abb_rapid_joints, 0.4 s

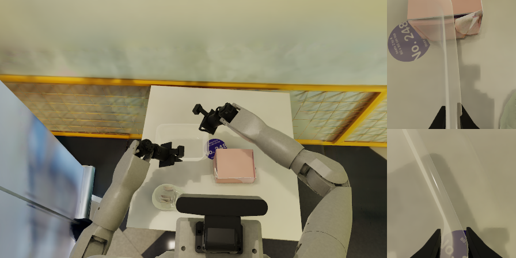R joints -60 -29 78 79 -46 -47 29, 654 39 185, 14 53 -84, 91 -40 -10, 23. L joints 6 33 -16 -107 -18 20 79, 493 134 181, 9 -65 -76, -99 0 -12, 11. Camera 10 39 1391, 46 3 -89, 3 -100 -2
T_ROB_R: MoveAbsJ [-60.2,-29.4,78.1,78.9,-46.2,-47.0,28.6], vmax, fine, tool0;
T_ROB_R: g_MoveTo 22.9;
T_ROB_L: MoveAbsJ [6.1,33.2,-15.8,-106.7,-17.7,20.0,78.9], vmax, fine, tool0;
T_ROB_L: g_MoveTo 10.5;

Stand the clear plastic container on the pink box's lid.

T_ROB_R: MoveAbsJ [-58.2,-37.1,78.0,86.6,-54.4,-48.4,19.5], vmax, fine, tool0;
T_ROB_R: g_MoveTo 0.0;
T_ROB_L: MoveAbsJ [9.8,33.4,-21.8,-105.8,-16.6,18.7,80.1], vmax, fine, tool0;
T_ROB_L: g_MoveTo 0.0;
